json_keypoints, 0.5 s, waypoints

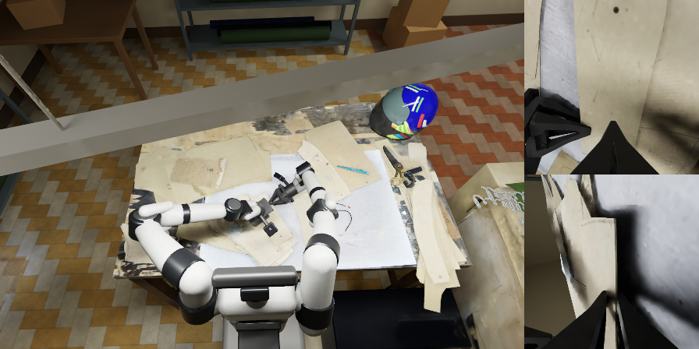R 452 -61 19, -31 83 -46, 16 -43 -89, 9. L 359 -35 81, 17 -31 -93, -47 81 -36, 0. Camera -160 -24 1204, 54 0 -84, -4 -100 -2
{"right": {"points": [489.3, -161.6, 74.1, 450.0, -55.4, 32.1, 454.6, -67.5, 6.6]}, "left": {"points": [337.8, 2.6, 193.6, 353.9, -26.7, 77.9, 363.3, -42.9, 85.0]}}

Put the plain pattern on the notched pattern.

{"right": {"points": [490.4, -162.7, 86.3, 450.7, -57.4, 43.4, 453.9, -65.5, 25.2]}, "left": {"points": [338.3, 1.4, 193.3, 354.6, -26.3, 77.3, 363.9, -42.6, 84.2]}}
